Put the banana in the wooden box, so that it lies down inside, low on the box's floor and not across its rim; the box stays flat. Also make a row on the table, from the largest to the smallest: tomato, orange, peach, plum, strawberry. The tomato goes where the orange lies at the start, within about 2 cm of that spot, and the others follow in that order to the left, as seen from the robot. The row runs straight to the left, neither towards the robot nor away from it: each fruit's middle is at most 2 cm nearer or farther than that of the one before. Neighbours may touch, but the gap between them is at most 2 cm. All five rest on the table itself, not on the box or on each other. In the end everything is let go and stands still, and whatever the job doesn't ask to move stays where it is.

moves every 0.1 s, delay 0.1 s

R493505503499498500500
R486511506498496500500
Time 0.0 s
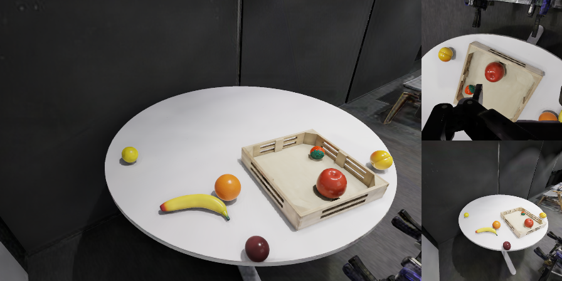C534 R580544331516595526427529438088e667467245

R475518510497494500500
R466524513496492499500
R461528515495490499500
R458528517495490499500
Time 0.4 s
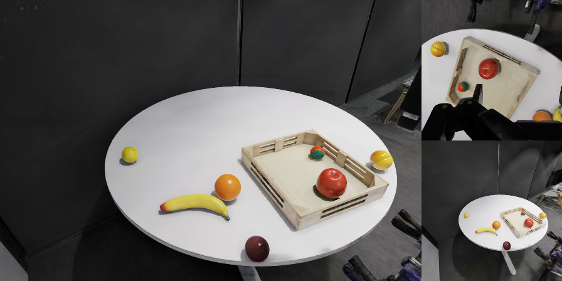C534 R574550333514596524430527433088e662463250

R457527519495490498500
R458526521495490498500
R457526522495489498500
R457527523496489499500
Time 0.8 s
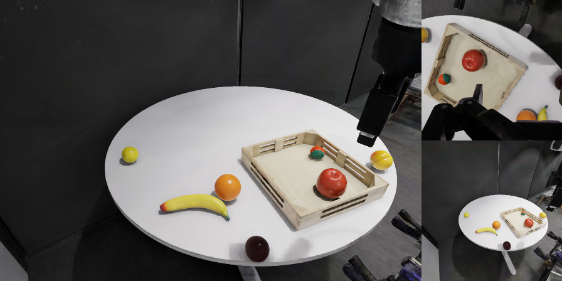C534 R563558337512597520437523426088e651456262

R457527523496489499500
R457527522496489499500
R457527522496489499500
R456527522496489499500
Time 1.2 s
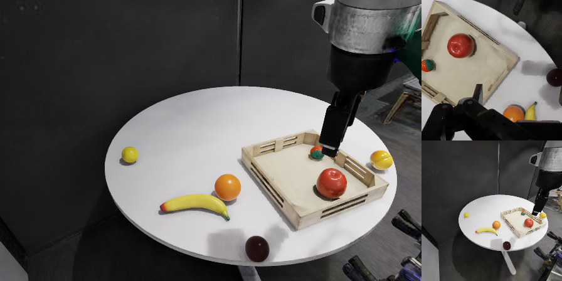C534 R552566341511598517444520419088e640453274

R456528522496489500500
R456528522496489500500
R456529522496489500500
R456528522496489500500
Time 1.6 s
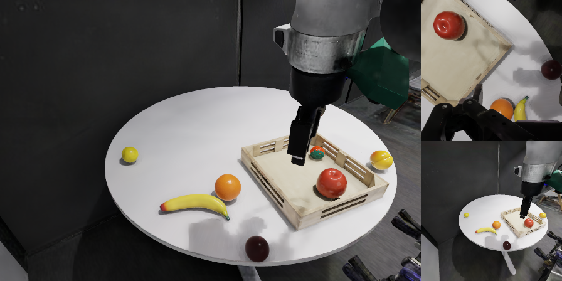C534 R541574346509598515453517414088e629453288

R455529521496489501500
R455529521496489501500
R455529521496489501500
R455529522496489501500
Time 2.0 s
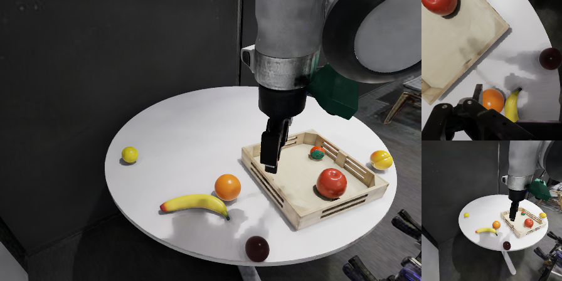C534 R530582350508599511461514409088e619456301

R455529522496489501500
R455530522496489502500
R455530522496489502500
R455530523496489502500
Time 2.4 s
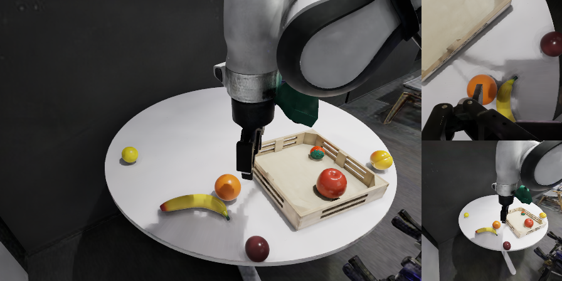C534 R519590354506600508470509405088e611463313

R455530523497489502489
R455531523497488502489
R455531522498488502491
R455531521498489502500
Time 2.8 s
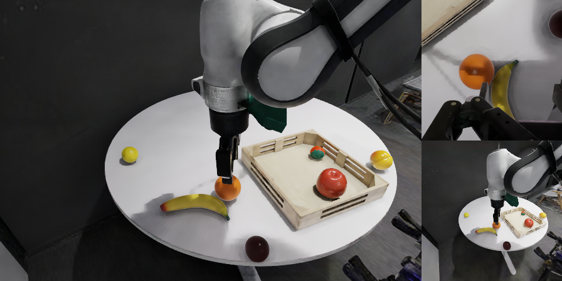C534 R509598359503600504480504402077e603471322

R458530521498489501500
R462527520499490501500
R468524518499492500500
R475521516500493500500
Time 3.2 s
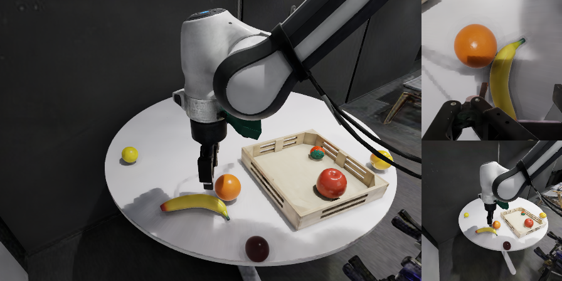C534 R498606363500600501488501401077e597481329

R482517514500494499500
R487514512500494498500
R490511511501495498500
R492509510501496498500
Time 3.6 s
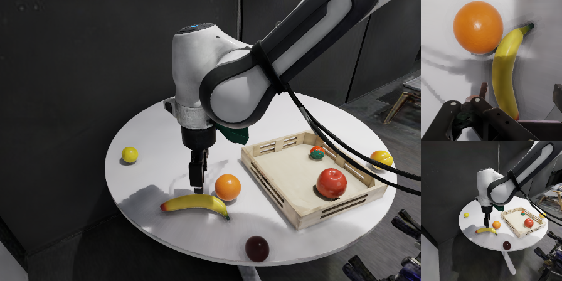C534 R493611365499600499492499400077e593487332

R495506509502497498500
R497507508502497498500
R499508508502496498500
R499509508501496498500
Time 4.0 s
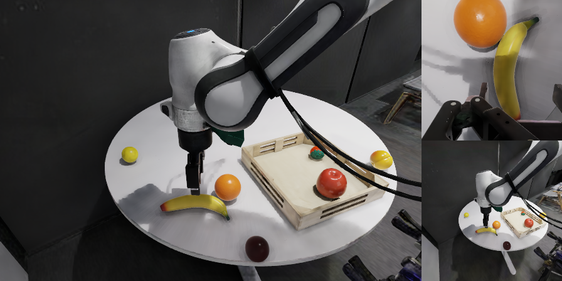C534 R491612365498600499494499400077e592489333

R499508508501497498500
R500506507502497498500
R500503507502498498500
R501501507502498498500
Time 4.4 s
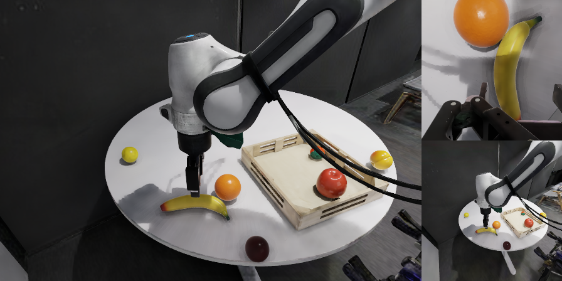C534 R491614366498600498495498400077e591491334

R501500507502498498500
R501500506502498498500
R501501505502498498500
R501501503
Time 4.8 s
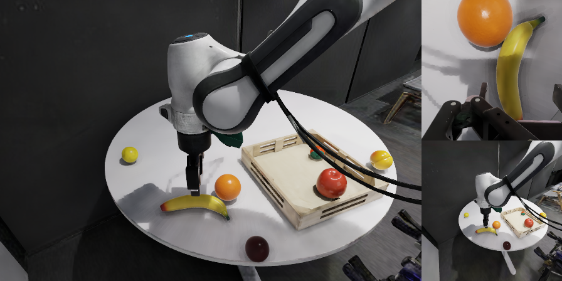C534 R491614367499600499496499400077e591491334

hold
hold
hold
hold
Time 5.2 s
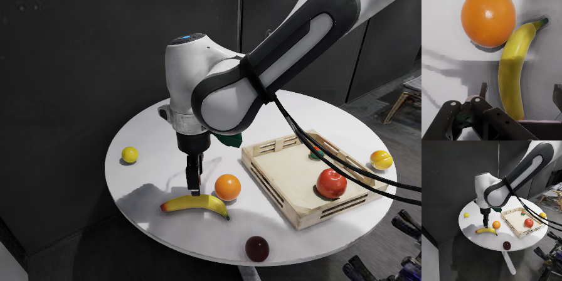C534 R491614368500600500497500400077e590492334

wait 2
R499507503500501500500
R498515506500502500500
R498525506
R497531504500503501500
R495529502
R493525501500502502500
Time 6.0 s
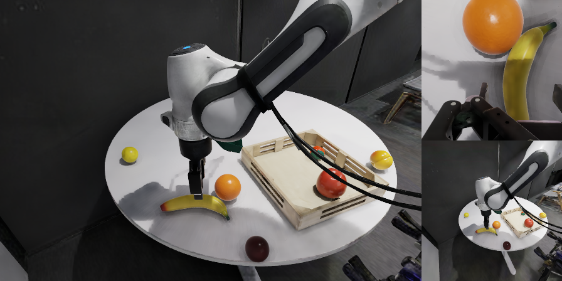C534 R493622369502600499497499400077e588495335

R492521501500502503500
R491517501501502503500
R492514502501502503500
R492512501501502503500
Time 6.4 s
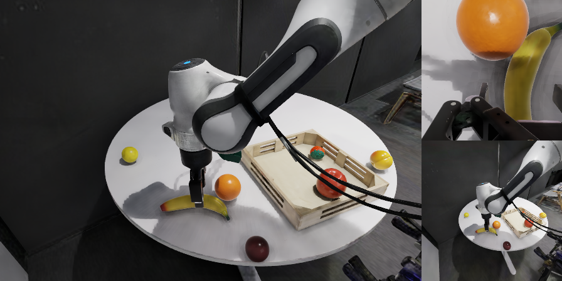C534 R493627369503600499497499400077e587499336

R493511501501503503500
R493511501501503503500
R493511501501503503500
R493509501501502503500
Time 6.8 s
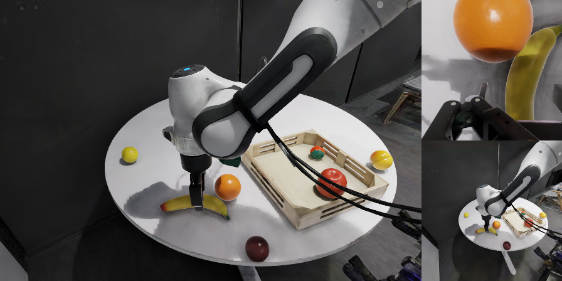C534 R492630369503600499497499400077e586501336

R493506501501502503500
R493504501501502503500
R493502501501503503500
R494501501501503503500
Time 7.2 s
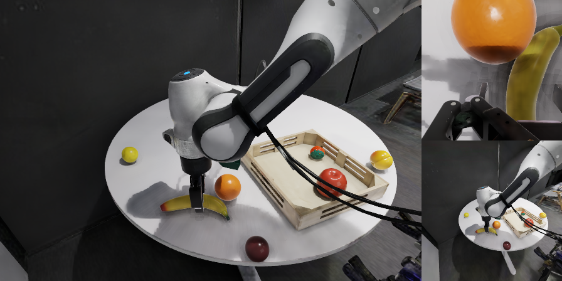C534 R492631369503600499497499400077e585502336

R494501500501503503460
R496501500501502503460
R498501499501502502460
R500501499501501501460
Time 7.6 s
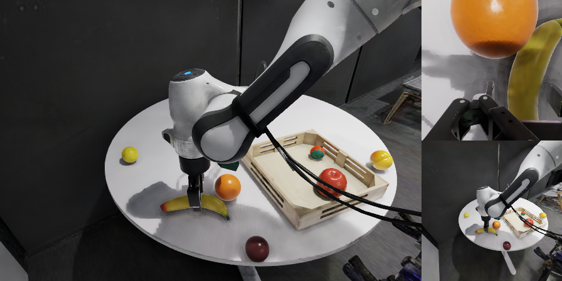C534 R490632369500600500495500400054e585503336

R502501499500500500460
R503500498500500500460
R503500499500500500464
R503500499500500500467
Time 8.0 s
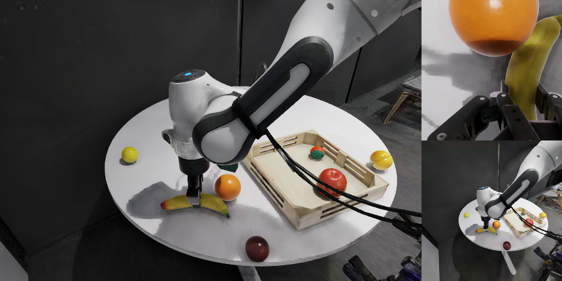C534 R490632370500600500494500400032e585503336

R503500498500500500468
R503500498500500500468
R503500498
R503500498
R503500498
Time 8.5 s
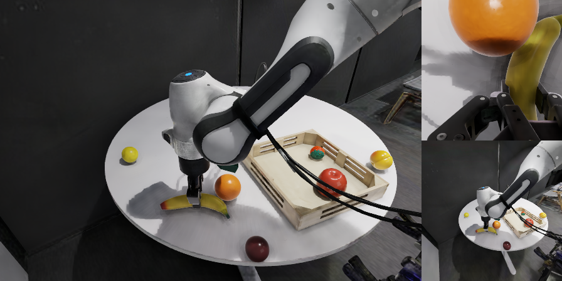C534 R490632370499600500494500400032e585503336

R503500498
R503500499
R503500499
R503500499
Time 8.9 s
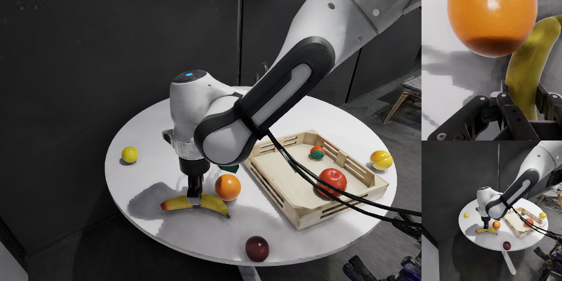C534 R490632369499600500494500400032e585502336

R503491500
R503482500
R504463501499499499490
R504444503499498499490
R509429504499496499490
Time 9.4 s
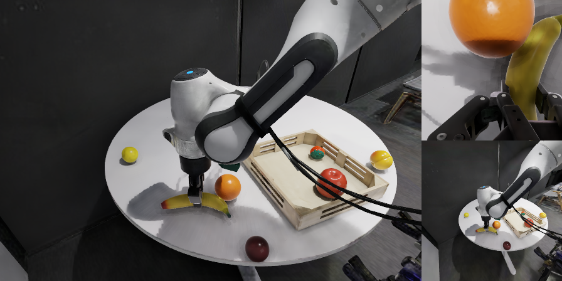C534 R490628370499600501494501400032e587498336

R516421504498494498490
R528430507498492498490
R537442509497492498490
R544464511496492499490
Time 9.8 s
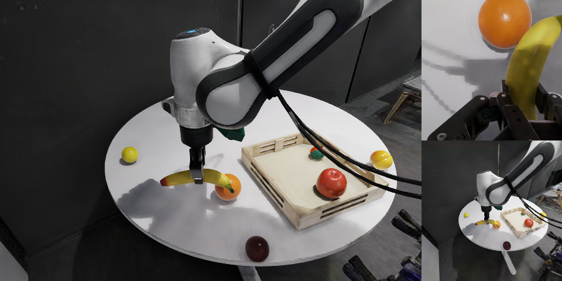C534 R495609374499600503499503400032e594488334

R547481511496493499490
R546492511496493499490
R542496511496493500490
R538496512497493502490
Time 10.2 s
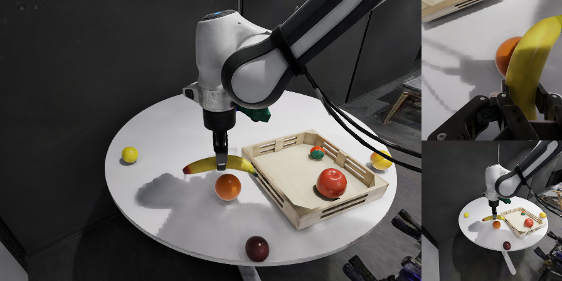C534 R510607379502600502504502400032e602481334

R536494513497493503490
R535493513497493503490
R535492514498492503490
R534491514498492503490
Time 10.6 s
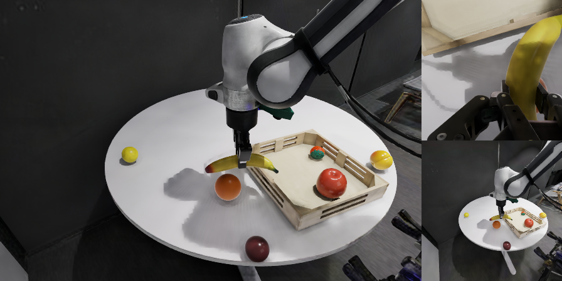C534 R523610384503600501509501400032e608478336

R534491515498493503490
R533492516498493503490
R533492516498493503490
R532492517498493503490
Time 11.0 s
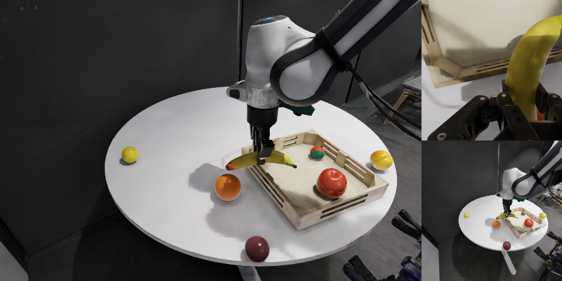C534 R536611389503600501514501401032e614475337

R532492517499493503490
R531492518499493503490
R532492519499493503490
R532494520499492503490
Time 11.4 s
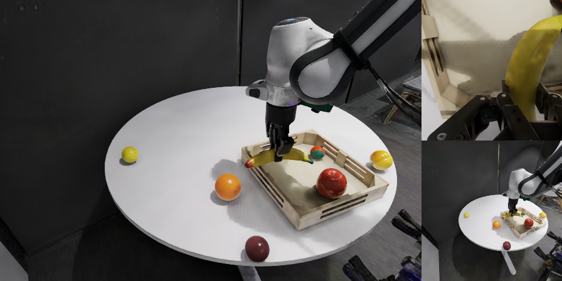C534 R549613394503600500518500402032e619474337

R532495521499492503490
R529503520500493503490
R525509520500493503490
R517517517500493503490
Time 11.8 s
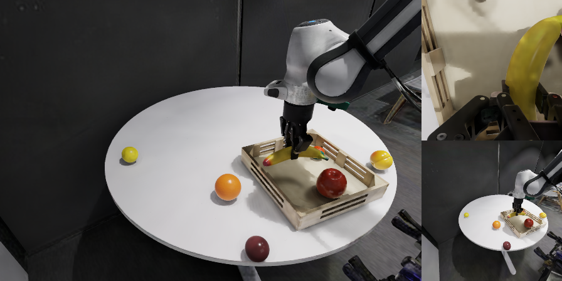C534 R561616398502600500523499403032e624473339

R509520514500493503490
R501522513500494503490
R496521512501495502490
R493518513501495502490
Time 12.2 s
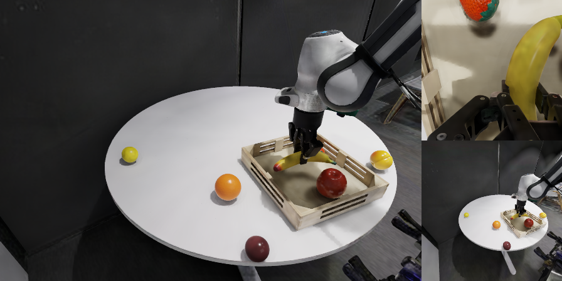C534 R566623399502600499525498403032e625475341

R491514513501496502490
R489511514501496502490
R488509515501497502490
R488508515502497501490
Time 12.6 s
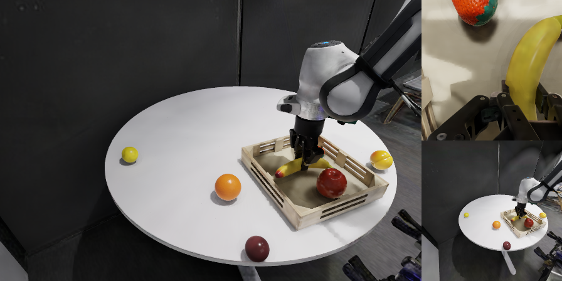C534 R567627398501600498526498404032e625478344

R487508516502497501490
R487508516502497501490
R486506517502498501490
R487503517
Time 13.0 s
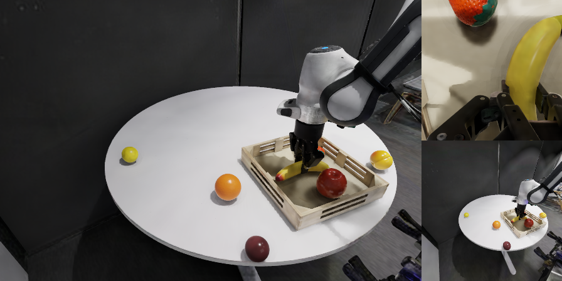C534 R568630398501600498527498404032e624479345

R487501517
R487499517
R487499516
R487499516
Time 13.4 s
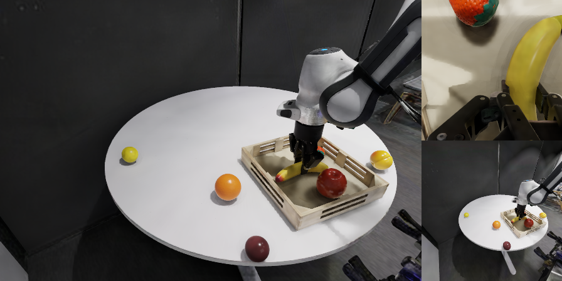C534 R567630399501600499528499404032e623480345

R488500514
R492500511
R496500506
R500500502
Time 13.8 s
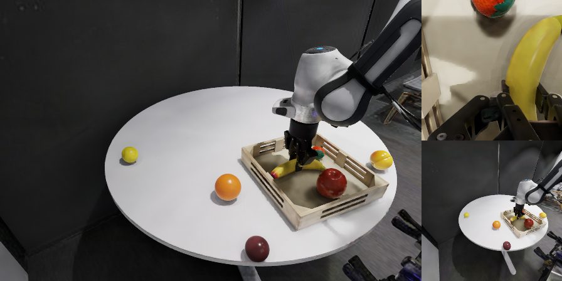C534 R564630403500600501528501404032e623481346

R502499500
R503499498
R503499498
R503499498
R503499498
R503499498
R502499498
R502499498
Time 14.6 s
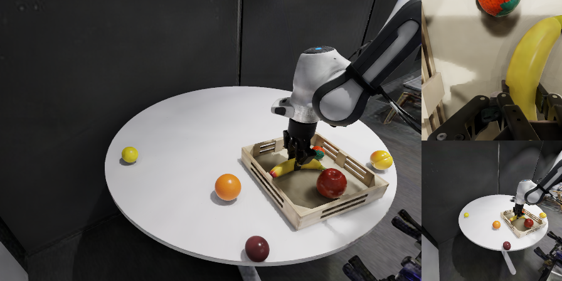C534 R564630403500600501528501404032e623482347

R502499498499499500538
R502499498499499500538
R501499498499500500538
R499498499500500501529
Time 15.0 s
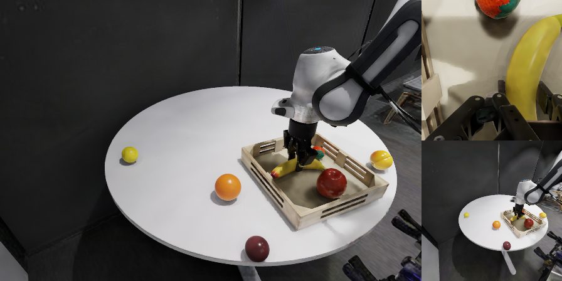C534 R565630403501600500529499404049e623482347

R497489499500501501520
R495480498500501501511
R485469492500499501500
R476460486500498501500
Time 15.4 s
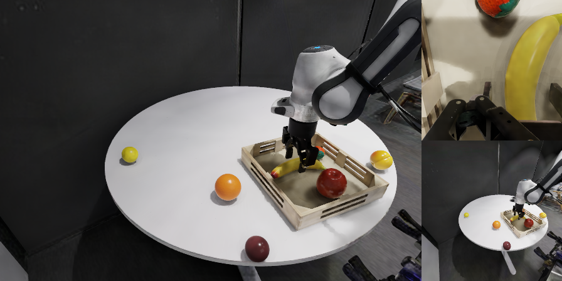C534 R564628403501600500530500405070e623480345

R468460480500496501518
R464464476499495501518
R463472474499495501516
R463478473499494501506
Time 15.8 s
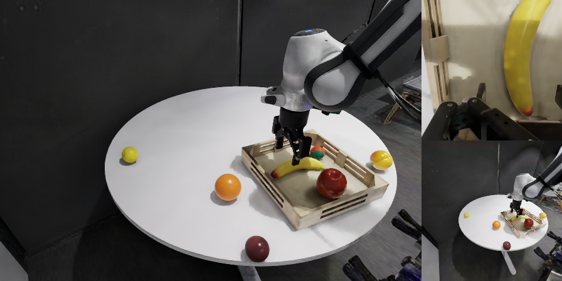C534 R553618398500600501535500406088e621476341

R462483475499494500500
R461486476499494500500
R459487478499495501500
R458488479499495501500
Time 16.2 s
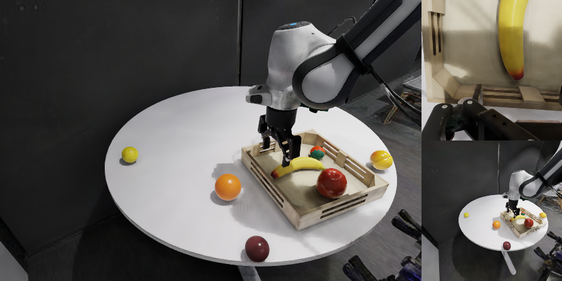C534 R542614390501600501543500410088e618475338

R457489480499496501500
R456490480499496501500
R455491480499496501500
R454493479498496501500
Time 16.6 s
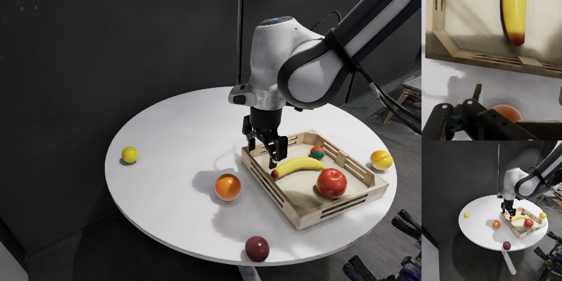C534 R531610384501600502551501414088e614475336

R455495480498497501500
R458498483498498501500
R463500486498499501500
R469503489
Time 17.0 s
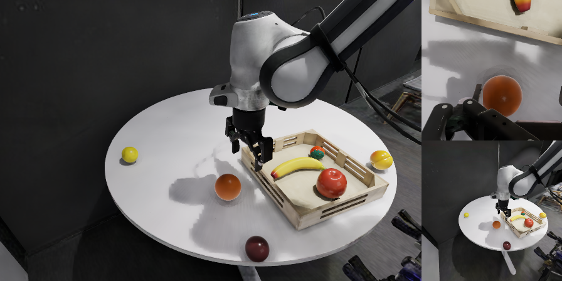C534 R521607379501600502556501417088e609476335

R473505492498501501500
R477506494
R480506495498501501500
R482506496
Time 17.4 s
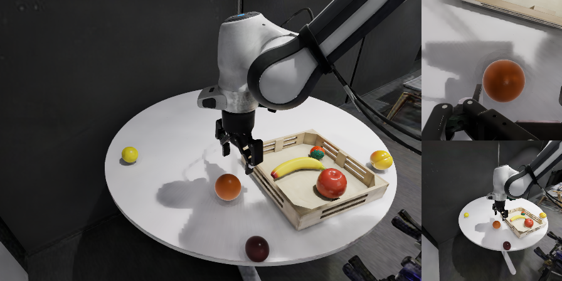C534 R516608376501600501558500418088e607478335

R484507496
R485509497499501501500
R486511497
R488510499
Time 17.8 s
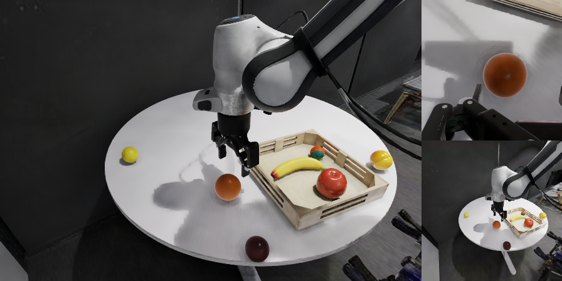C534 R514609375501600500559499419088e605479336

R489508500
R490506502
R491504503
R492504503
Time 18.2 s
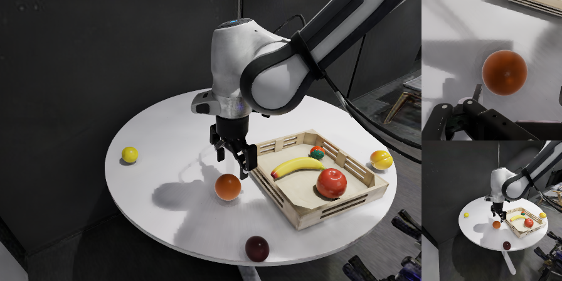C534 R513610375501600499559499419088e605480336

R492504502
R493504502
R495504502
R497503502
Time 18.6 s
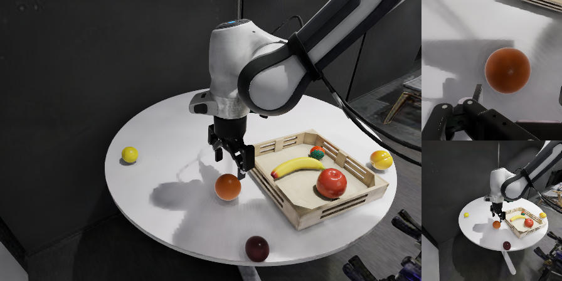C534 R511611375500600499558499418088e604481337

R499501502
hold
hold
hold
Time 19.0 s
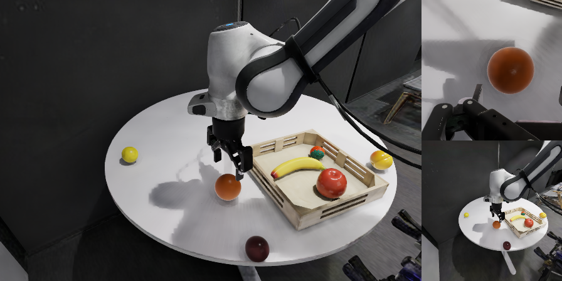C534 R511611375500600500557499418088e603482337

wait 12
R502508502
R502516506
R502528505
R499537503
R496537501
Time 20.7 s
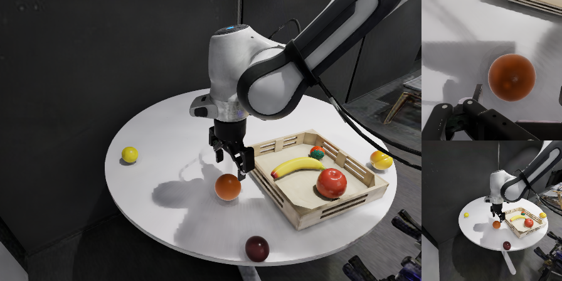C534 R513615377502600501558500418088e603484338

R494536500
R492531500
R491526502
R490523502
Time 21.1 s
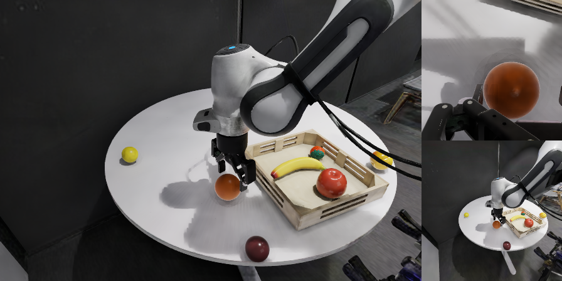C534 R514623376502600500558499418088e601487340

R490520503
R490519503
R490518503
R491518502
